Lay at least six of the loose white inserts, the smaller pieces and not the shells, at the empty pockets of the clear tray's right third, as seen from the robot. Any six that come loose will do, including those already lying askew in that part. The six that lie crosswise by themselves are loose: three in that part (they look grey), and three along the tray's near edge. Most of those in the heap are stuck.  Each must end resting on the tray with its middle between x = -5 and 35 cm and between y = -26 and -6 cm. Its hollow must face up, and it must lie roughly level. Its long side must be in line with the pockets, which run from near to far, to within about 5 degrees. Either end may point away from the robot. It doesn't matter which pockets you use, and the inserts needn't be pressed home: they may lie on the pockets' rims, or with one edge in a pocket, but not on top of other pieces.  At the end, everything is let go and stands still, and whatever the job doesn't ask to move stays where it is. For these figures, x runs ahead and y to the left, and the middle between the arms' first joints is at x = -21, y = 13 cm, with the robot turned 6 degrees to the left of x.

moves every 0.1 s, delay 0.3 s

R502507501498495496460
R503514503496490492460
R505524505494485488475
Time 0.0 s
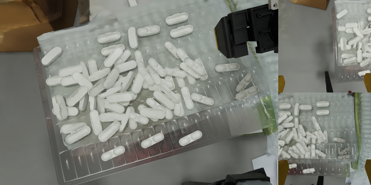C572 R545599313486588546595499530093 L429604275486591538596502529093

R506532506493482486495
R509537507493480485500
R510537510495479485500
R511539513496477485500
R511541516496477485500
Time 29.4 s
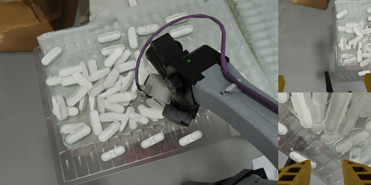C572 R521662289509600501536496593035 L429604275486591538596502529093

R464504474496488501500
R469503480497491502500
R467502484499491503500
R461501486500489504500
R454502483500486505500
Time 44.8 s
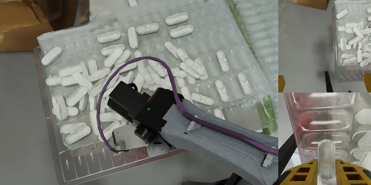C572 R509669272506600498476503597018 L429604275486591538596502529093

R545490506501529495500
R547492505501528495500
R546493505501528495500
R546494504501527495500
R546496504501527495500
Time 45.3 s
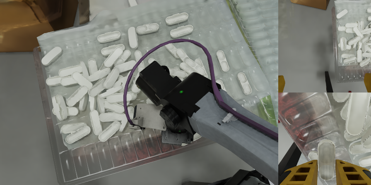C572 R520665279505600499512501599018 L429604275486591538596502529093

R546497503501527495500
R545498503501527495500
R543498503502526495500
R541499503502526495500
R538500503502526495500
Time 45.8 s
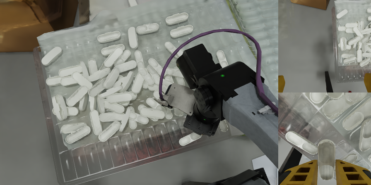C572 R536664285507600498545498589018 L429604275486591538596502529093

R535500503503527496500
R533501504503527496500
R530505505504527496500
R525509506504526496500
R519510506504520496500
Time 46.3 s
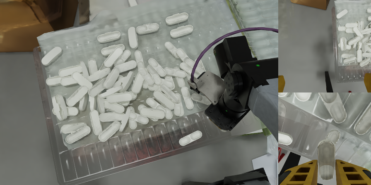C572 R550664288509600497572496569018 L429604275486591538596502529093

R514512505503518496500
R511512505504517496500
R510512504504516496500
R510512504504516496500
R509509504503513497500
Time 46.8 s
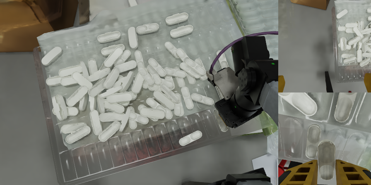C572 R556666290510599496587493549018 L429604275486591538596502529093

R509509504503511497500
R508510504503510497500
R508510503503508497500
R508507503502507497500
R508504503502505497500
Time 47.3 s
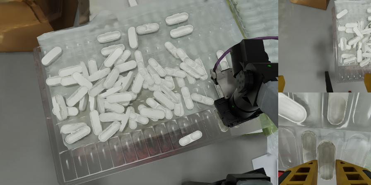C572 R557670290510599497592492538018 L429604275486591538596502529093

R508503503502505497500
R508502502502504497500
R508502502502504497500
R506502501501503497500
R504501501
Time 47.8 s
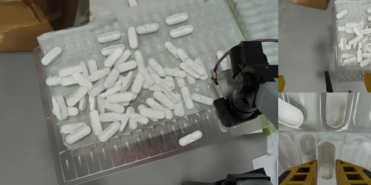C572 R558671291510599497593491535018 L429604275486591538596502529093

R502501500
hold
hold
hold
hold
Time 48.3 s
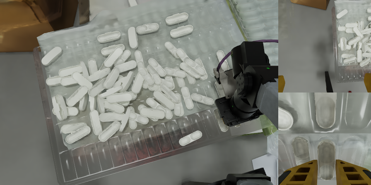C572 R559672291513599498594488532018 L429604275486591538596502529093

R499499500500500501514
R499499500500500500514
R499491500500503501509
R499482500501506501500
R495476498502514501509
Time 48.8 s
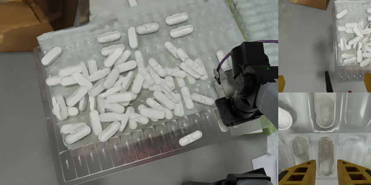C572 R560672291513599498594488531027 L429604275486591538596502529093

R491470496503521501509
R485472492504526502505
R480477488503528502500
R476483484502529502500
R474486483502530503500
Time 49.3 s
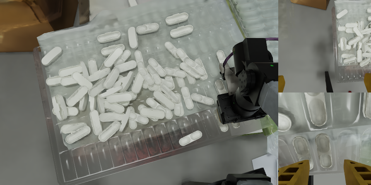C572 R559668292513599499598487517039 L429604275486591538596502529093

R473489483503532503500
R472491483503532503500
R470495480503533504500
R470498478502533504500
R472501476501534504500
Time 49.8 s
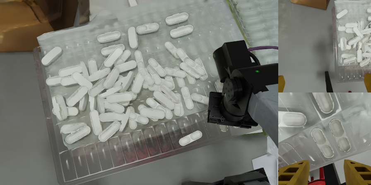C572 R552664289513599500598487484039 L429604275486591538596502529093

R473503476500534503500
R475505477500534503500
R477506478500534503500
R480510481500534503500
R482513485501531503500
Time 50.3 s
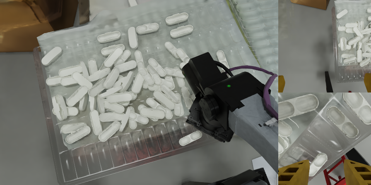C572 R542665284511599502586492450039 L429604275486591538596502529093

R486511490501525503500
R489511494501521503500
R491511496501518503500
R493511496500515503500
R493511496500513503500
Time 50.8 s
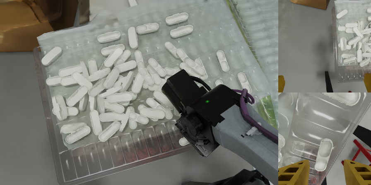C572 R538669278510599500564494423039 L429604275486591538596502529093

R493508497500510502500
R494508497500507502500
R494508496499505502500
R496508496499504502500
R496505495498502502500
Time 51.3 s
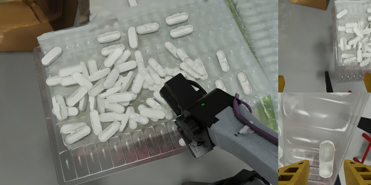C572 R537673277509600501549496413039 L429604275486591538596502529093

R496502496
R496501496
R496500495
R497500495
R497500495
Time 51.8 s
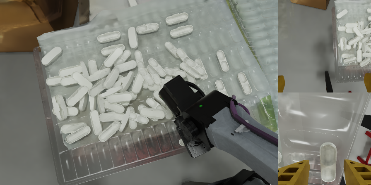C572 R537675278509600502545498411039 L429604275486591538596502529093

R497500495
R498500496
R499500497
R501500498
R501500498
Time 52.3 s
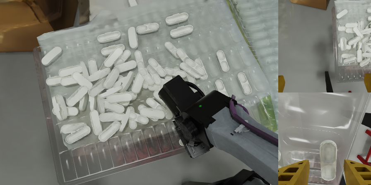C572 R536675277507600501545497411039 L429604275486591538596502529093

R501499498
R501499498
R502499499
R502500499
R502500499
R502500499
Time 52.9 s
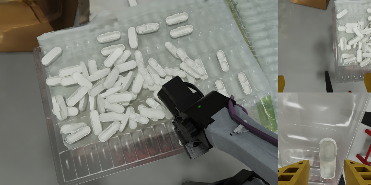C572 R536675277507600500545497411039 L429604275486591538596502529093

R502500499
R502499499
hold
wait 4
R499500501501500500475
R499500501501500500475
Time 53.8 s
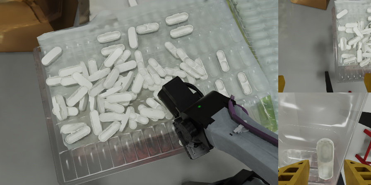C572 R536675276507600499545496411039 L429604275486591538596502529093

R500500501501500500486
hold
hold
hold
R500491501500497500507
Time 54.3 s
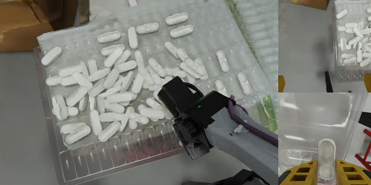C572 R536675276508600499545496411018 L429604275486591538596502529093

R500482501500494500500
R505474503500487499500
R509469507500480499500
R517473509498475498500
R525477509497473497500
R530482511497471497500
R532484512498469497500
R534485515498467497500
